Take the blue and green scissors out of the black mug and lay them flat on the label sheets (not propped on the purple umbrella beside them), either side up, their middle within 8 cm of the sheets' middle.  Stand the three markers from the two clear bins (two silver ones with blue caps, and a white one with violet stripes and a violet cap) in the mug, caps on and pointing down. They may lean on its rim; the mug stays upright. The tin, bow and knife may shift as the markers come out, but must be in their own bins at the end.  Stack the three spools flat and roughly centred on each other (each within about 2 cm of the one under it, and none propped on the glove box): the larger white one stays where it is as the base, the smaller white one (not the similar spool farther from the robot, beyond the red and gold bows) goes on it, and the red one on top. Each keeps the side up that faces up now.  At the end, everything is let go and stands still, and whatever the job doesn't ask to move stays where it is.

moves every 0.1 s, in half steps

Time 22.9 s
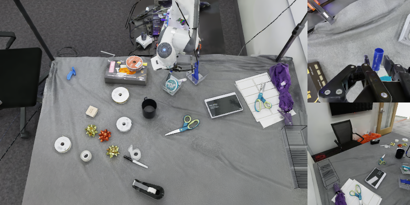C564 R536817464518592534586502448034e545666518

R509498505
R509498505
R508498506496500498466
R506498506496500498466
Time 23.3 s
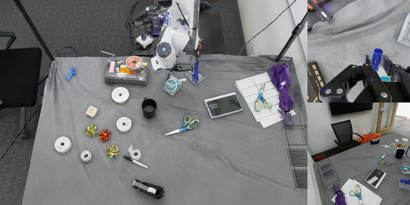C564 R537817464519592533586501449025e545666519

R504496505498500499469
R503494504498500499480
R499494502500500500483
R500494500500500500483
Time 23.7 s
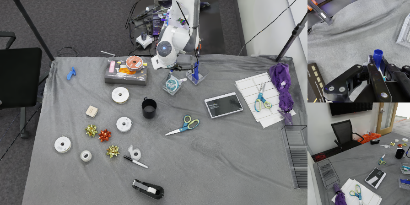C564 R538817465519593532586500449017e545666519

R498496499500500500483
hold
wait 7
R506488510
R513474523
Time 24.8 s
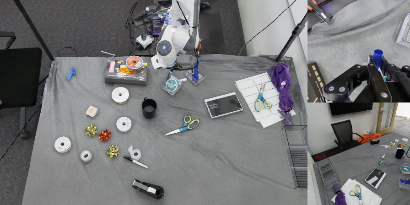C564 R538816465520593532586500449017e545665521

R520456535
R526440545
R528422554
R530410559
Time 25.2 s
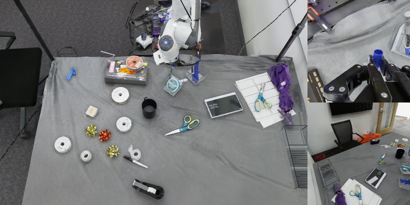C564 R542810470521592533586498449017e546662530

R524382553499502506490
R517360545499502506490
R531360496495508513490
R546370452493516521490
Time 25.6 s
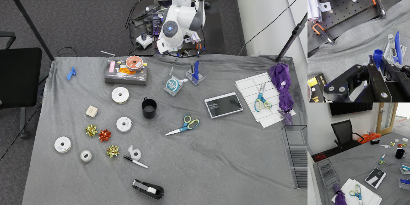C564 R546791473522592531585497448017e547659547

R570404404491524529490
R585436371492528536490
R594480351494532537490
R596514338494534537490
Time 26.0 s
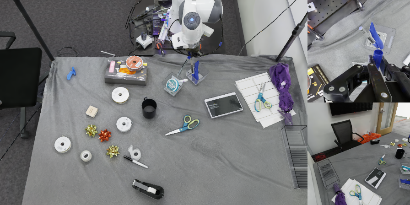C564 R560779457513597522578504437017e549659549

R592556332490536536490
R590588328489536533490
R587608329486536531490
R589616330485536528490
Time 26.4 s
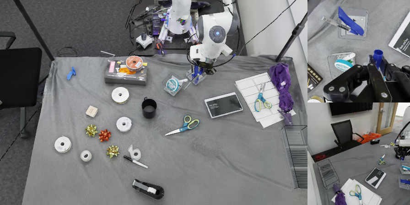C564 R574787436501599514565510424017e554663530

R591618331483536527490
R595616331483536527490
R598614330481536526490
R599614328481536526490
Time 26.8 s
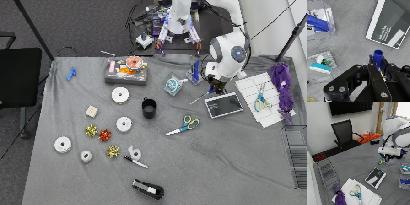C564 R588801416490599506550510414017e562673508

R598616326479538527490
R596618325479538527490
R592618329480536528490
R589616334480534528490
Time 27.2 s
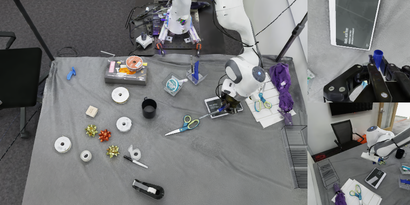C564 R602815395480598499534506406017e575691492

R579608347483532527490
R572602362484528526490
R553600388487522520490
R541592402485516515490
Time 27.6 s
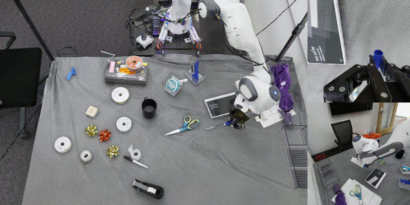C564 R612828380469595497522504403017e585716482

R527582424486512509490
R510580451492508507490
R500562470495506504490
R497544480495506504490
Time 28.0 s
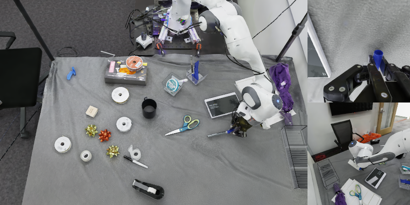C564 R615836374467594494520501402017e588732480

R496526486496506503490
R496516491497506501490
R494514494499506502490
R492516498499506502490
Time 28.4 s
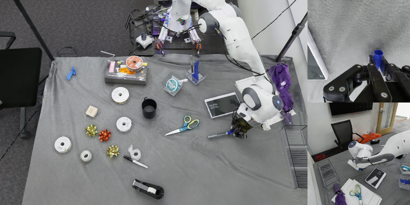C564 R615837373467594494519500402017e588735479

R492518498499504502517
R493518496499502502517
R495510497499502502517
R499504497500500500516
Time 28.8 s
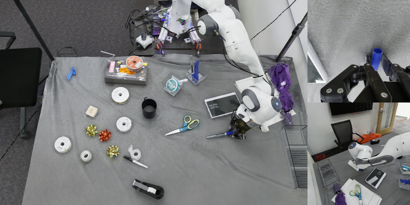C564 R614839372466594494517500402031e588738479

R503498499500500500506
R504496502
R503496504
R503498504
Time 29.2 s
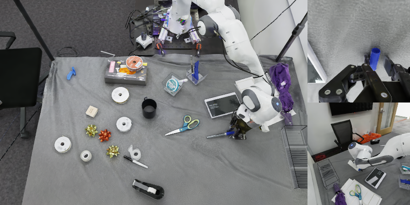C564 R614839372465594494517500402034e587739479

R500500504
hold
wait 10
R500496500
R500496500
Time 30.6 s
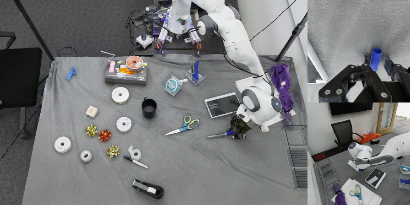C564 R614839372465594494517500402034e587738479

hold
hold
hold
hold
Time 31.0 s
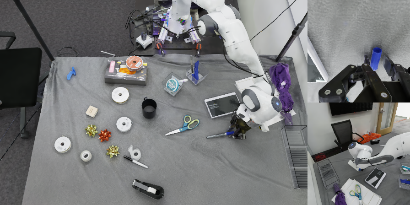C564 R614839372465594494517501401034e587737479

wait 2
R495462497501500494500
R489424494501500485500
R460404490507500458500
R432396491514498432500
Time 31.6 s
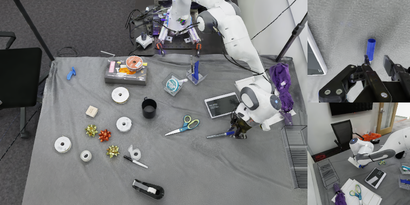C564 R613831370474596494517499402034e583729478

R396428494519498413500
R372458497520498404500
R372492497518500407500
R386516496514500414500
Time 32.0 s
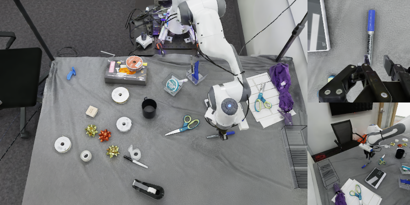C564 R593823368518598505517502402034e559715475

R416528491509500428500
R440532486506500438500
R464530483506500451500
R477524476504500459500
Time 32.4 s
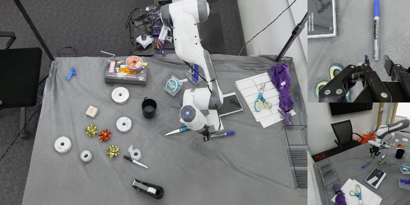C564 R581826370545589510518502402034e543719473

R490516472502502471500
R497510471499502481500
R500506475499502488500
R502504479498502490500
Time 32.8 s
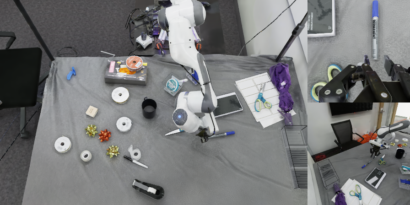C564 R581827369551586510518501402034e540723472

R500504479500502491500
R497506480499502493500
R492506477498502495500
R490502476
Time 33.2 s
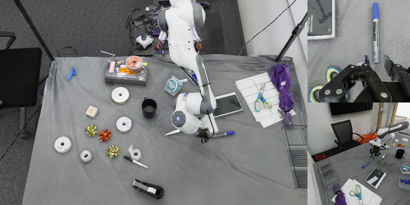C564 R582829369554584512518502402034e540726472

R489494478
R492488482
R495486488
R500490496
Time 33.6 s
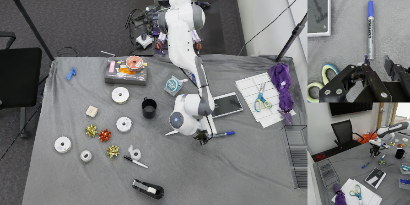C564 R581828366554584510518500402034e540728471

hold
R499502506
R497502505
R497500505
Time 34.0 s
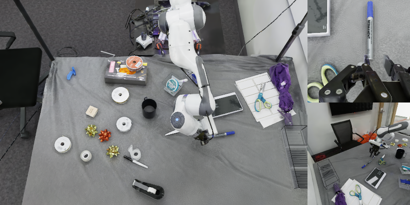C564 R581828366553584510518500402034e541728471

R497500505
R499500506
R499500506
R500500504
R498498504
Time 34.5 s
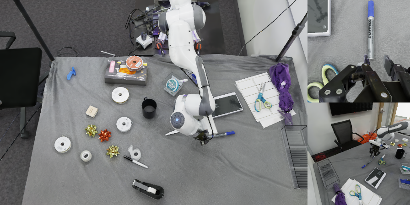C564 R581828366553584510518500402034e541728471

R499496502
R499496502
R499496502
R500496500
R500496500
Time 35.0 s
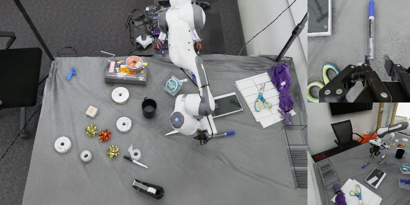C564 R580828366553584510518500402034e541728471

hold
hold
hold
hold
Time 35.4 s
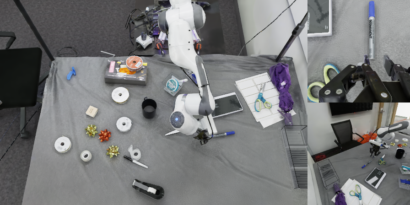C564 R580828367553584510518501402034e541727472

hold
hold
R516518500
R530536503500498500500
R541550504
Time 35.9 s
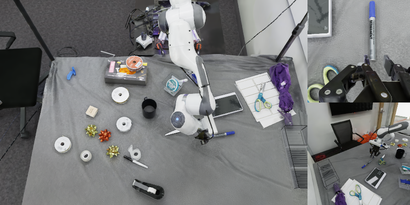C564 R582829367553584510518501402034e541727471

R548560503
R546564499
R539560496
R524544493
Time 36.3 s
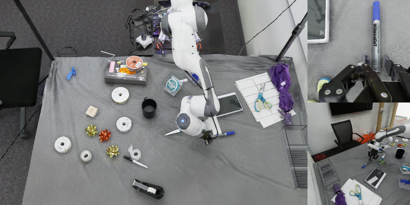C564 R588837369553584511519501402034e544730471

R513528489
R505514487
R502508483
R501508485
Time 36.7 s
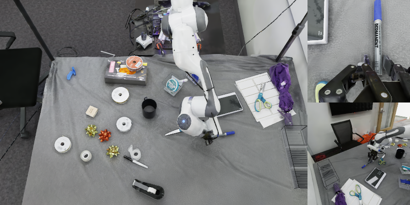C564 R589838369553584511519501402034e544732471

R503508486
R502508488498498499466
R503504490498498499466
R500502496498498499470
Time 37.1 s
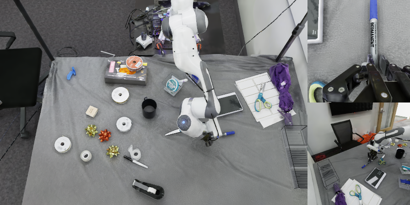C564 R589839367554584510518500402016e545734470

R499502502500498500480
R497502505502498501489
R497502505502498501489
R499502506502498501489
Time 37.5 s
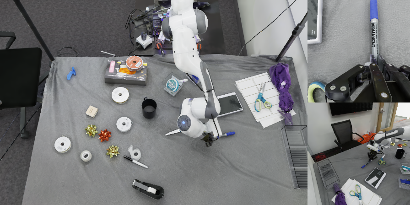C564 R589839367554584510518500402011e545735470

R499502506
R497502505
R497502505
R497502505
R498502504
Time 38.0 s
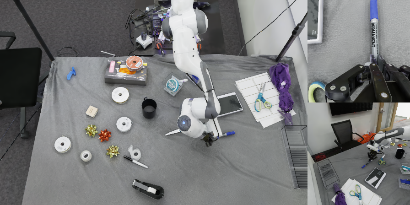C564 R589839367554584510519500402011e545734470

R498502504
R498502504
R498502504
R498502504
R498502504
R498502504
R498502504
R495476504
R495450504
R468412513504502518490
R444372520509506534490
R414342533516510554490
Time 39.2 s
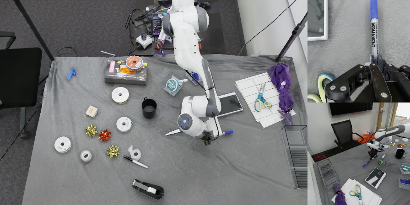C564 R584832368547588512518504402011e546728471

R396324546520512569490
R385324554520514577490
R380332558519516578490
R380342558518518580490
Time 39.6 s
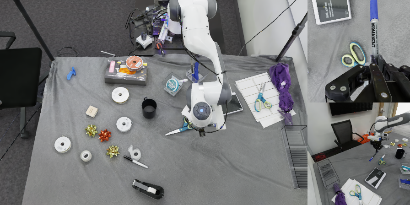C564 R567808374513597521509520402011e552712475

R378350557517518579490
R381354552512516579490
R383354544509516580490
R385354541508514579490
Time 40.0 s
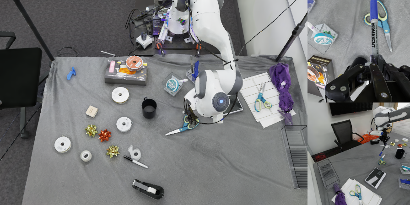C564 R547787382475592530491529405011e558704479

R385354536505514580490
R377382539505512584490
R370410539503510588490
R372468540502508585490
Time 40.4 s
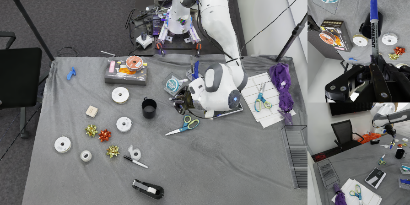C564 R528769389441572536473525407011e564702481

R379516540503506579490
R397550536502504564490
R413566526500500555490
R436560513499496540490
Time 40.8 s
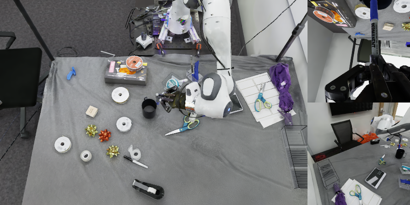C564 R512773396422547542461517410011e568705480

R454546505497494530490
R478526495496492516490
R494512490496492507490
R503506486495492502490
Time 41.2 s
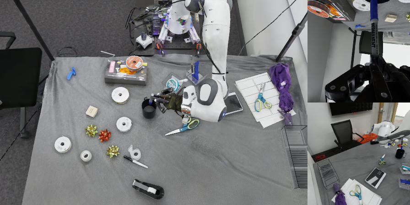C564 R507777398418538543459513410011e569708479

R506504485496492500490
R505506487496492498490
R503506486496492498490
R503506490496494498490
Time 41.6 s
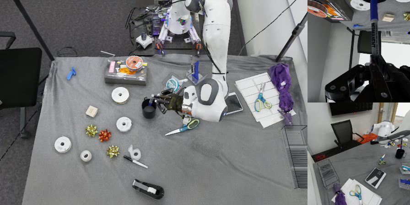C564 R507777396417538541461512409011e569708479

R503506495
R504504500
R503500504
hold
